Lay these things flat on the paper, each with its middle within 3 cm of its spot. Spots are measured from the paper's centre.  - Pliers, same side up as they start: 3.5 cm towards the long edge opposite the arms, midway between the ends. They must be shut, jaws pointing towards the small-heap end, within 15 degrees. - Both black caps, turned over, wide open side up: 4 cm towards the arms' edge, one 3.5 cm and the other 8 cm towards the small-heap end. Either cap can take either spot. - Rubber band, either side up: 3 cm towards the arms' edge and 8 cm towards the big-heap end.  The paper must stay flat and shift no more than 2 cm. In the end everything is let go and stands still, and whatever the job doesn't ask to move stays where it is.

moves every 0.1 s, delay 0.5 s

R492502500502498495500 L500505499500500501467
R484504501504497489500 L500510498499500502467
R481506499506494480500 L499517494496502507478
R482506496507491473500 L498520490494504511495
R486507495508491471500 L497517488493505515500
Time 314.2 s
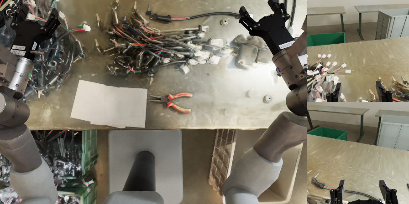C587 R563617318471528592595500530070e561638190 L426615316514525596599499485071e411641184

R487507495508491471500 L497514487492506517500
R488508493507490471500 L498511486492507517500
R488507493507490471500 L497508487492508517500
R489507493508490471500 L497508487492508517500
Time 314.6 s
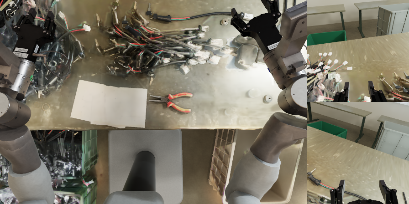C587 R557618319472528592589472536070e565637187 L424620314514530594598508483038e406640182

R488507492508490471500 L495507487492508518500
R489507491507490471500 L496507486492510517500e458469504
R488507490506489471500 L495506486493510516500
R489507490506489471500 L494507485492510516500
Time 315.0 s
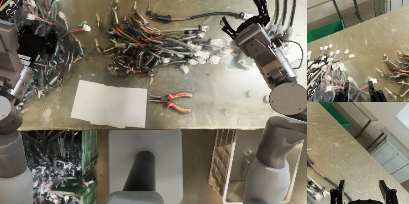C587 R551620317472530591559430541070e577632182 L423626307513546588590530470038e390633183

R489507490507489471500 L495507485492511516500
R489507489507489471500 L494506486492511516500
R489507488506489471500 L494506486492511515500
R489507488505488471500 L494506486492512514500
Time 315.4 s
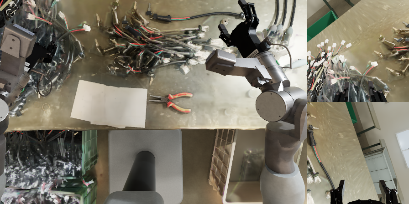C587 R547622314472533590523411540070e585627180 L421629302513557581578545457038e377623184

R489506488505487471500 L493506486492513514500
R490505488505487471500 L492506486492513514500
R490506488505487472500 L492506486492513513500
R490506488504487472500 L492506487491513512500
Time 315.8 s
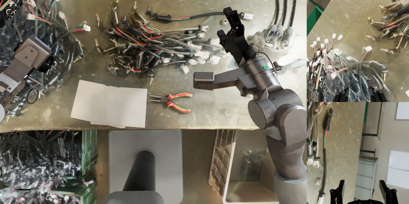C587 R543625309473538589472409530070e595618180 L419633295511570570556554437038e364606187

R491506487504487472500 L492506487491513511500
R490504487504486472500 L492506487492514511500
R490506486502485472500 L492507487492514511500
R490505486502485473500 L492507487491514510500
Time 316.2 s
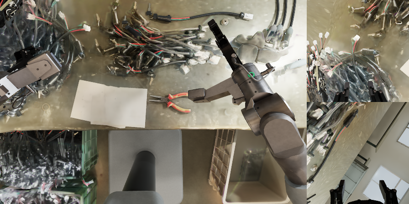C587 R538628304474544586432428516070e601610182 L416637289510580559531554422038e359594188

R491504486502485473500 L492507487491514509500
R490506485501484474500 L491507487491515508500
R490505485501483474500 L492507487491515508500e498488503
R490506485499483474500 L491507488491515507500e498487504
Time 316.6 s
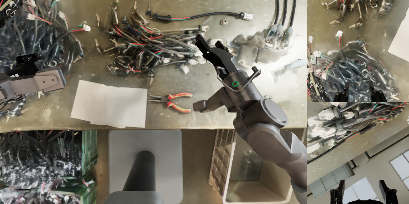C587 R535631299476551583409458500070e604605184 L414639284508587549508548413038e357588189

R489506484498482475500 L491507487491515507500
R488506484497481476500 L491507487491515506500
R488507483496481476500 L492508487491516505500
R487507483495481478500 L492508488491516505500
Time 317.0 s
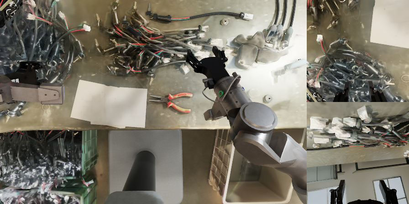C587 R531636292480562576403501474070e604602190 L411643277506594533479534408038e357585190

R487508483494482480500e500461535 L490508489490516505500
R490507485493483481500 L490507489490516504500
R497506487493483480500 L490507490491515504500
R497505489492484482500 L487511486492514503500
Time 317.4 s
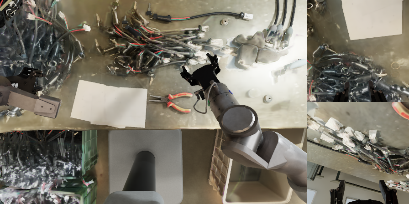C587 R527641284485574565420530448070e602597199 L408647271504598519455519413038e357579192

R496506489491484483500 L485515482493512502500
R496508488489484483500 L484519480496506501500
R495511486487484483500 L484521480
R495515485483485484500 L488521482
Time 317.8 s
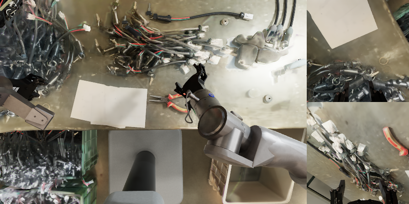C587 R522646276489584553442538428070e600585210 L405650266502600506437506423038e357574194

R494519483480487484500e442458530 L490518485
R496522486481491486500e438465526 L493514489e498496494
R498522491482493488500 L494512492e499495496
R500519496488496492500 L495507496
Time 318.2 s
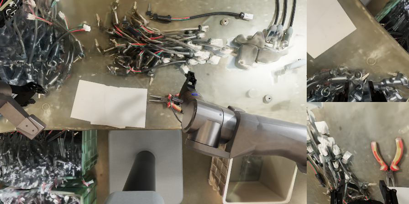C587 R519652268499594533469531410070e589563225 L399656260500600501428501430038e356572192

R500516500495498495500 L496505497
R500513498497500498500 L497504498
R499510498e489499503 L498504498
R500505499e492496501 L498503498
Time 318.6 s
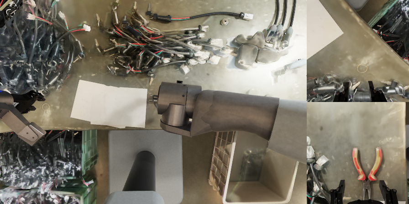C587 R517661259513599502486504401070e570551235 L396662256500600500428500430038e355572188

R502500502 L499502498
R500499503 L499502499
L499502499
hold
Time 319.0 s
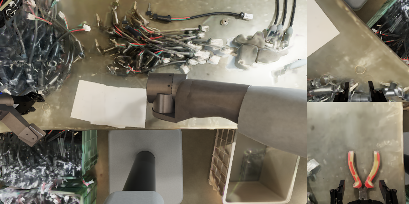C587 R516666259516599497487499401070e561550239 L395664255500600501428500430038e355572188

hold
hold
hold
hold
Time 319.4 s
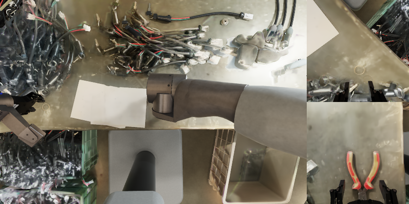C587 R517666259517599497488499401070e560549239 L395664255500600500428500430038e355572187

hold
R499502499 L501502498
R497504498 L501505497
R497504497 L502505497
R497505497 L502505497
R497506497 L502506498
R498506497 L502505498
R499506498e494500501 L502506498
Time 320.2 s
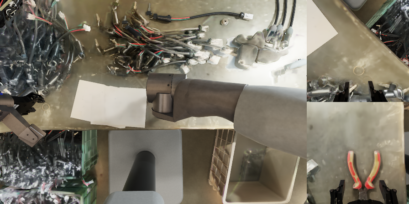C587 R516667259517599498488500401070e559550239 L394665254500600500429500430038e355572187

R499507499e494500502 L502507499
R500505500 L502506499
R499505499 L501505500
R499507498 L500506500
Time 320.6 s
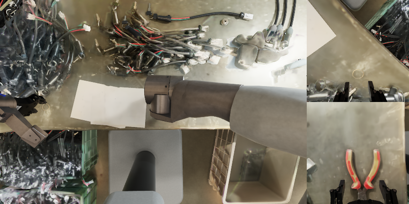C587 R515669258517599497488500401070e558551240 L395667254500600500429500430038e355572188

R499506498 L500506499
R500506499 L501506499e501495505
R500507499 L501507500e501495506
R500507499 L500503502
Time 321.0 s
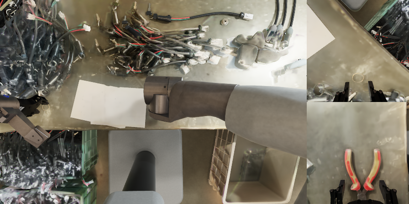C587 R515671258517599498488500401070e557552240 L395670253500600500428500430038e355572188

R500504499 L500502502
R500502499 L500502502
L500502501
L501502501
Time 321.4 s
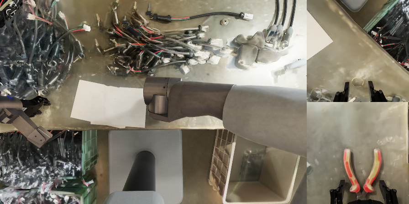C587 R515673258517599498488500401070e557553241 L395673252500600500428500430038e355572189

L501503501
L500503500
L500500500
hold
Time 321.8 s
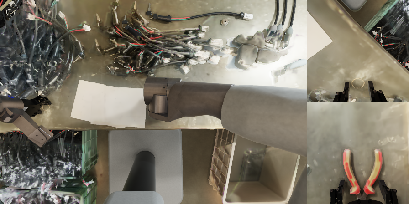C587 R515673258517599498488500401070e556554241 L395674253500600500428500430038e355572190

L500499500
L500498499
L500497499
L501498500
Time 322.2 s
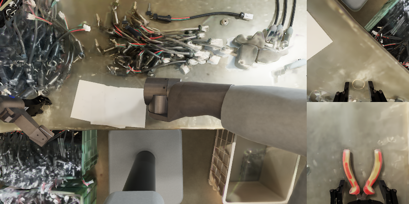C587 R515674258517599498488500401070e556554241 L395674253500600500429500430038e355572190

L501499501
L501500501
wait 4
R503498501500503500500
R505497501500505500500
R505497502500504500500
R502498501
hold
hold
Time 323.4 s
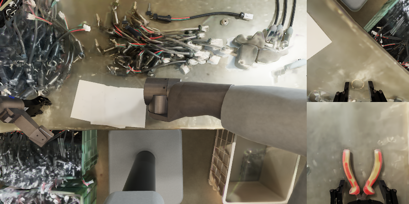C587 R515673258517598497486500401070e557554241 L395674253500600500428500430038e355572190

hold
R500499501501500500460
R500499501501500500460
R500499500500500500465
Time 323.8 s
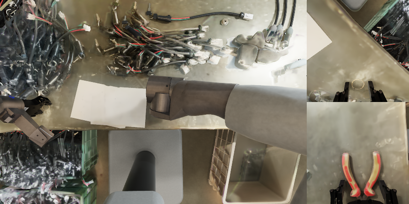C587 R516673258517598496483499401070e558554241 L395674253500600500428500430038e355572190

R500499500500500500484
R500500501500500500485
R501500501500500500485
R500500500500500500485
hold
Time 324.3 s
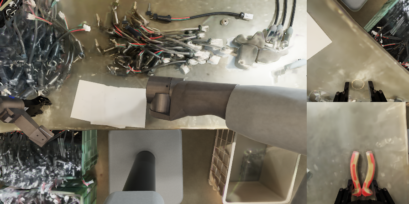C587 R516673258517598497483500401039e558554241 L395674253500600500428500430038e355572190

R500492500
R500483500
R497475501501506501490
R494471501503512501490
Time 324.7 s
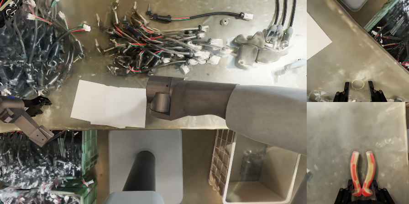C587 R516673258517598497483500401039e559553240 L395674253500600500428500430038e355572190

R490475502504518502490e502484494
R486481502504522503490e493480495 Le501495503
R488483505505523501490 Le501494503
R486485505504523502490
R484487506504524502490
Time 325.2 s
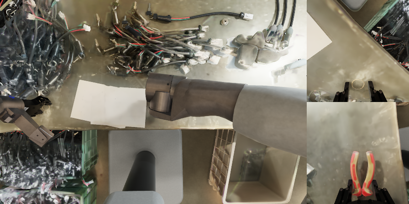C587 R514663258516599496470501405039e560548239 L395674253500600500428500430038e355571190

R483488506505526501490
R481489506505527501490
R480490506504527501490e494498500
R479492506503528502490e502508504
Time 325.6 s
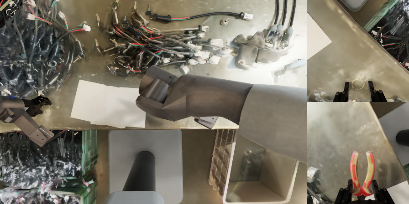C587 R508657258510599496438503421039e556541236 L395674253500600500428500430038e355570191

R474495501502530504490
R475497501502530503490
R475497503502529503490e502515507
R475498504501529503490e508523510
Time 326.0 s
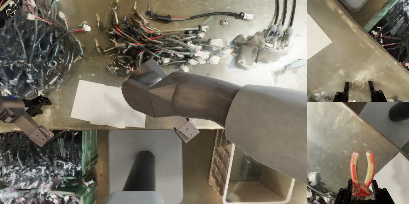C587 R500652260507600499412506453039e549535235 L395674253500600500428500430038e355570191

R472500499499530505490
R473502500499529504490
R474502501500529503490
R474504501499530503490e495520508
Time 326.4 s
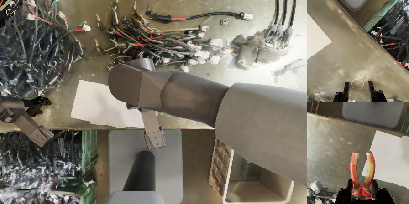C587 R490651262503600500400503497039e548538237 L395674253500600500428500430038e355570191

R473505500499529504490e497525509
R473507498497529505490 Le501495503
R473508499497529504490 Le501495503
R474510500498530504490
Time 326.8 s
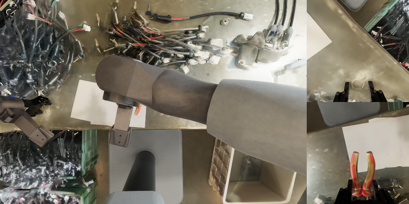C587 R480651263498600500407498536039e548544239 L395674253500600500428500430038e355570191

R474511500498529504490e494532507
R476513499496529504490e495539507
R475515497495530505490
R478518497495529505490
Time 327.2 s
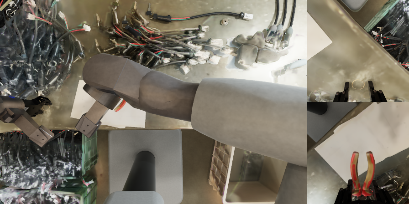C587 R469653264492600501436494577039e545554242 L395674253500600500428500430038e356569191

R479520497495529505490
R482524497495524504490
R483528495495518503490
R489525495496510502490
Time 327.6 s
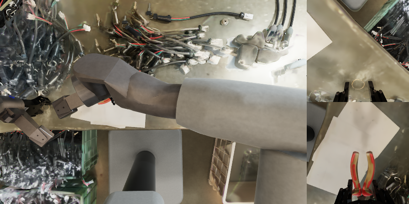C587 R461657266488599502471494596039e543565244 L395674253500600500428500430038e356569191

R494520494497503501490
R497512498e494496500 L500501500
R498509499e495491501 L500502500
R501504503
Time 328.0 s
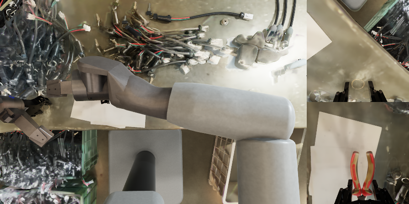C587 R454666267484599503506498600039e540580244 L395674253500600500428500430038e356569191

R500501502
hold
hold
hold
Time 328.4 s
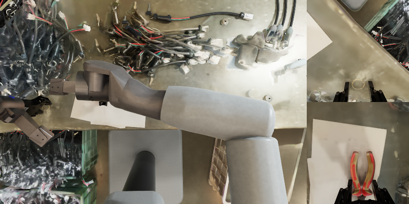C587 R452672265482598501509501600039e538585243 L395674253500600500428500430038e356569191

hold
R500499501501500500514
R500500500501500500514 L499502500499500501500
R500500499500500500510 L499502500
Re499495501 L499502499
Re499495501 L499502498
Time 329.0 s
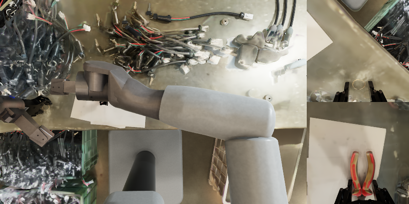C587 R453672265483598501509501600039e538584243 L395674253500600500428500430038e356569192

R501500502 L499502498
L499502498
L499502498
L499502498
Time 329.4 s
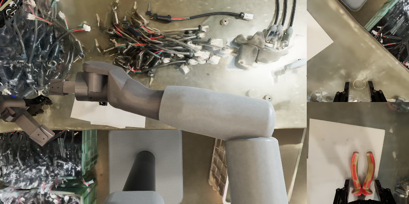C587 R452672265483598501509501600051e538584243 L396674253500600500428500430038e356569192

L499502498
L499502498
L499502498
L499502498
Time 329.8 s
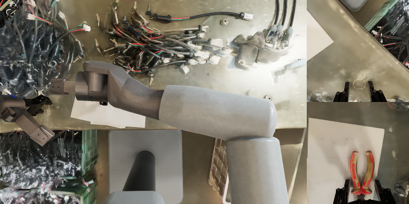C587 R453672266483598502509500600051e537583243 L396674253500600500428500430038e356569192

L499502498
R500491501 L499502498499500501482
R500482501 L499502498499500501482
R511476501 L498502498499500500488
